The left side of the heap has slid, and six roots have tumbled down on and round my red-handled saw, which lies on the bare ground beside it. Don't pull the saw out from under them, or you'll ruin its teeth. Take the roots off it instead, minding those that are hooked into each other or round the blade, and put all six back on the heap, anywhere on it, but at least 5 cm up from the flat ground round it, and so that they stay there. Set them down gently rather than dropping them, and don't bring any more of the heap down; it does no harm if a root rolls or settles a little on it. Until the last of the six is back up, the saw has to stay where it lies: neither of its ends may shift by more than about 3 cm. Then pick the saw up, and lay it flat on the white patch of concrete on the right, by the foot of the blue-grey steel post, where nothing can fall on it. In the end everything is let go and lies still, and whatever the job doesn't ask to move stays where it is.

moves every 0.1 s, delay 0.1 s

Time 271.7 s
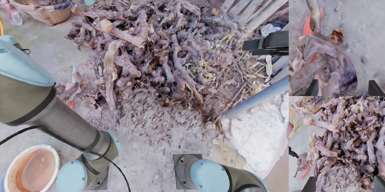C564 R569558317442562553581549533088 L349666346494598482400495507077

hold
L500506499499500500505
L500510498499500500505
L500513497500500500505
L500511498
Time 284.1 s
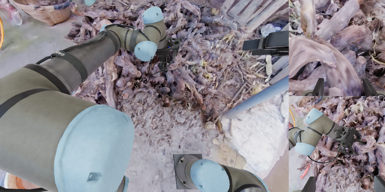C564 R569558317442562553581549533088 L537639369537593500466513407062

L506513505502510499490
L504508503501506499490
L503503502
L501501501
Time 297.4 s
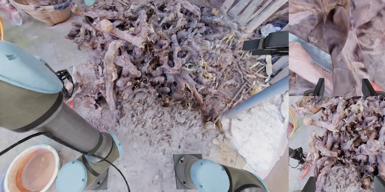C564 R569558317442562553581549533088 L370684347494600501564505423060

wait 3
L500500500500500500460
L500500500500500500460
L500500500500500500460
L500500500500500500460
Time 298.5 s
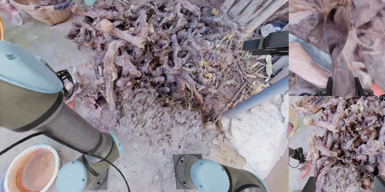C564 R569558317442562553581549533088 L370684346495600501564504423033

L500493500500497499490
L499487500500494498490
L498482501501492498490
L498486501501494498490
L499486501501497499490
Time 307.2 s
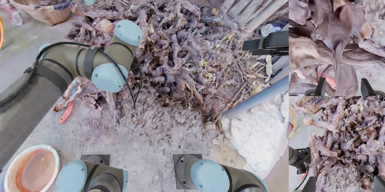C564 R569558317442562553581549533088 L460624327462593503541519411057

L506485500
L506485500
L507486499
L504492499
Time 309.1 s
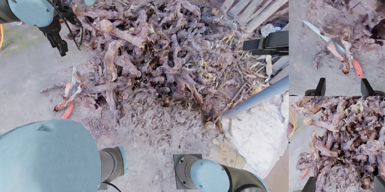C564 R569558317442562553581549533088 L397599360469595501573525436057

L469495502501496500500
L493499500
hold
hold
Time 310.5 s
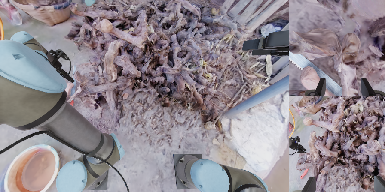C564 R569558317442562553581549533088 L380671364521598502577485438057

L503527494502499493500
L500506498
L499501500
L500500500
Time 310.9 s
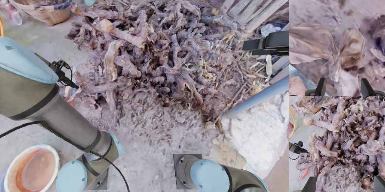C564 R569558317442562553581549533088 L381682361530595505576479439057

hold
L502505500500500500528
L503510501500500500528
L504514501500500500528
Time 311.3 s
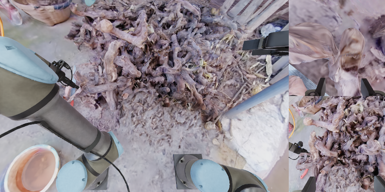C564 R569558317442562553581549533088 L381683362530595505576479439063

L504514501500500500516
L505512500
L504511500
L503509500
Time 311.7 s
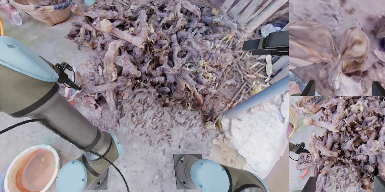C564 R569558317442562553581549533088 L383687362530595505576479439085

L503508500
L503508500
L503508500
L503507500
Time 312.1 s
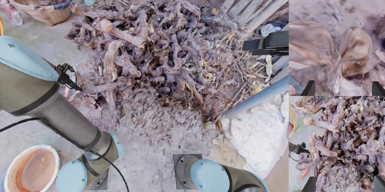C564 R569558317442562553581549533088 L383690362530595505576479439085

L503506500
L502506500
L502506500
L502505500
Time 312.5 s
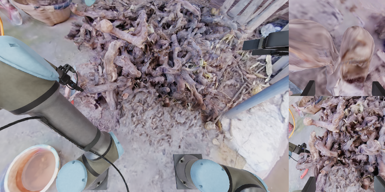C564 R569558317442562553581549533088 L384692362530595505576479439085

L502505500
L502504500
L502504500
L502503500
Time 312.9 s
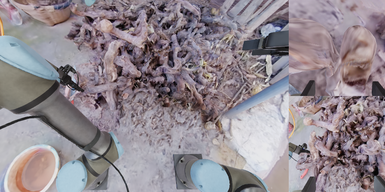C564 R569558317442562553581549533088 L384693362530595505576479439085

L502504500
L502504500
L502504500
L501503500
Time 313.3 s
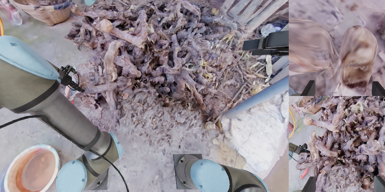C564 R569558317442562553581549533088 L385694362530595505576479439085

L501503500
L501504500
L502504500
L502504500
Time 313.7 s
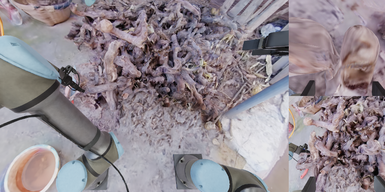C564 R569558317442562553581549533088 L385695362530595505576479439085

L502503500
L501502500
hold
hold
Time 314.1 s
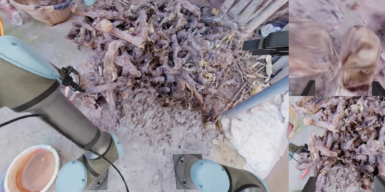C564 R569558317442562553581549533088 L385696362530595505576479439085

hold
L501500500499501500460
L501500500499501500460
L500500500500500500460
L499500500500500500460
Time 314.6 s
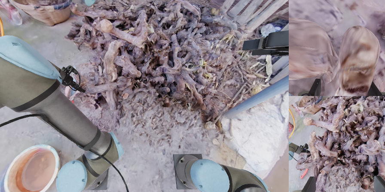C564 R569558317442562553581549533088 L386696362530595504576479438058

L499499500500500500460
L499497499500500501460
L499497500500500501460
L500497500
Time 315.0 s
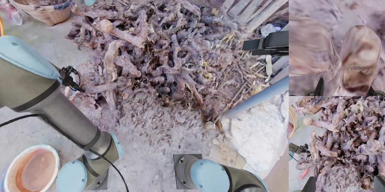C564 R569558317442562553581549533088 L386696362530595504576479439058

L500492501
L499486501
L499481501
L499481501
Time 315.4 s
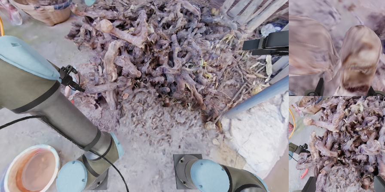C564 R569558317442562553581549533088 L386692362530595504576479439058

L499481501
L499481502
L499481502
L499482501
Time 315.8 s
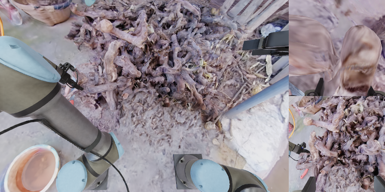C564 R569558317442562553581549533088 L386686362530595504576479439058

L499488501
L499494501
L499498501
L499498501
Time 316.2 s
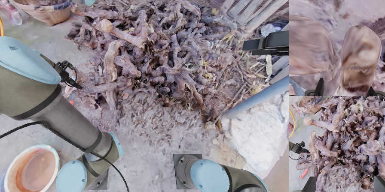C564 R569558317442562553581549533088 L386684362529595504576479439058

L499498501
L499498501
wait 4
L503493502
L510473510499498500490
L523444519499494501490
L538414524499491502490
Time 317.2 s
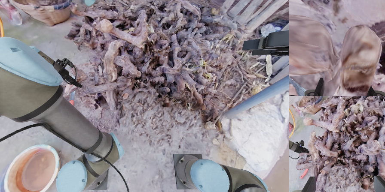C564 R569558317442562553581549533088 L389675365529596504578479441058

L554391521499489502490
L568373513499488502490
L580364498499487502490
L554413494500492501490
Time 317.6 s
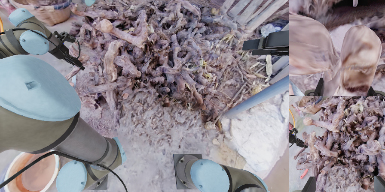C564 R569558317442562553581549533088 L413630370526596507586480454058

L556414482500492501490
L565408468499491500490
L557418472500492500490
L549432466500493500490
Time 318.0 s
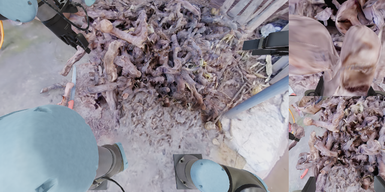C564 R569558317442562553581549533088 L435597361524597509591481463058

L548436460500493500490
L555426450501492500490
L533456466500495500490
L514482485
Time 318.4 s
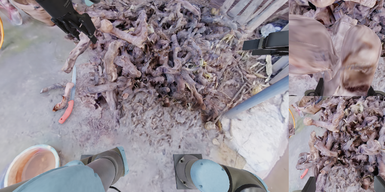C564 R569558317442562553581549533088 L451576346523597512594481471058

L503496497
hold
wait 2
L504502505499502500490
L517505517498509502490
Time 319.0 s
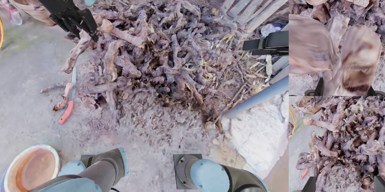C564 R569558317442562553581549533088 L452575346523597511594481471058

L538510534495518505490
L561517547493527508490
L583527552492533510490
L601538548493536511490
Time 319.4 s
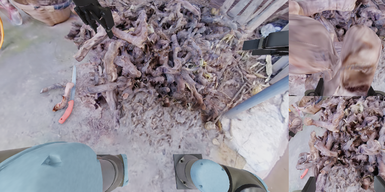C564 R569558317442562553581549533088 L467579358518598500585485450058

L612546539493535511490
L609548526495532511490
L593543514496526509490
L562530505498517506490
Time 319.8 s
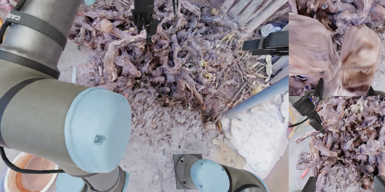C564 R569558317442562553581549533088 L506595371501599488558490419058

L527514501499507503490
L507504500
hold
hold
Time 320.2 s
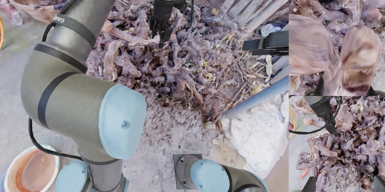C564 R569558317442562553581549533088 L517600372495599487550491414058

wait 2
L507525508498500502490
L518572519495501507490
L522591521494501510490
L513560511496501507490
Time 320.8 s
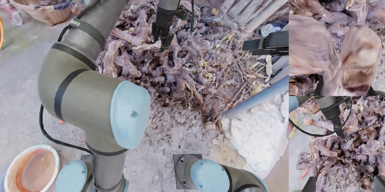C564 R569558317442562553581549533088 L521615376490598484550491414058

L503518503
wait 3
L499504500
L500508499
L500511499
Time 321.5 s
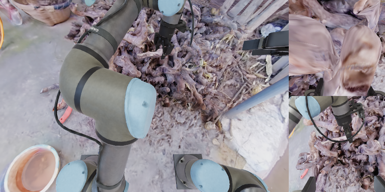C564 R569558317442562553581549533088 L523626378486597481550491414058

L500509499
L500508500
L500507500
L500506500
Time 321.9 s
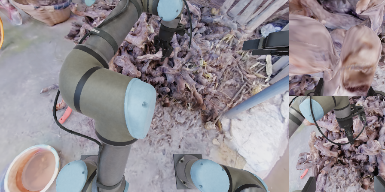C564 R569558317442562553581549533088 L523629378486597481550491414058

L500506499
L500505499
L500504499
L500503500
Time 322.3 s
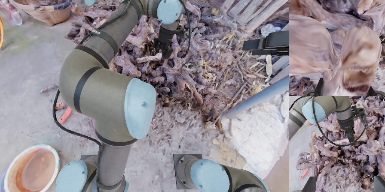C564 R569558317442562553581549533088 L523632378486597481550490414058

L500502500
L500502500
L500503499
L500503499
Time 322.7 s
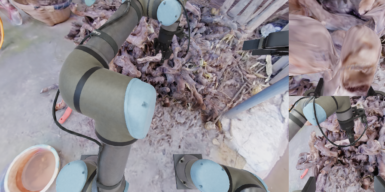C564 R569558317442562553581549533088 L523633378486597481550491414058

L500502499
L500501500500500499490
L500501500
L499501500
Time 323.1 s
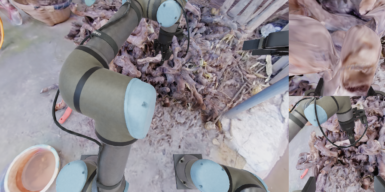C564 R569558317442562553581549533088 L523635378487597481550490414058

L499501499
L499501499
L500501500
L500502500
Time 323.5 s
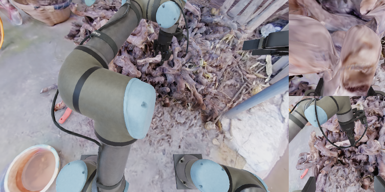C564 R569558317442562553581549533088 L523635378487597481550490414058

L500503500
L500503500
L500502500
hold
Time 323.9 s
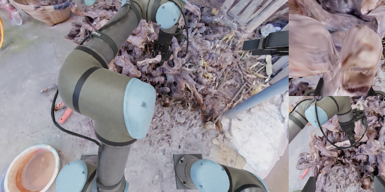C564 R569558317442562553581549533088 L523636378487597481550490414058

hold
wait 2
L500500499500500500524
L500500499500500500524
L500500500500500500524
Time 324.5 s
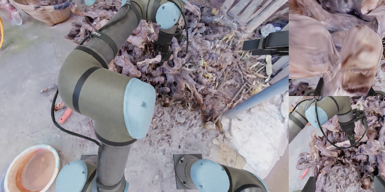C564 R569558317442562553581549533088 L523636378487597481550490414060

L501499500500500500519
L501493501500500500507
L502488502
L502485503
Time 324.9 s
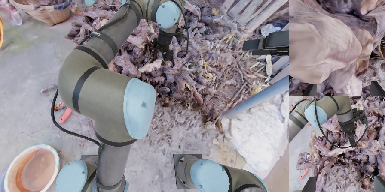C564 R569558317442562553581549533088 L523634378487597481550490414082

L503486503
L502486503
L502487503
L501493501
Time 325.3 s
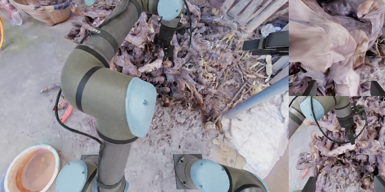C564 R569558317442562553581549533088 L524629379487597482550490414082

L501498500
hold
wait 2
L494491496500499500500
L477465484501497500500
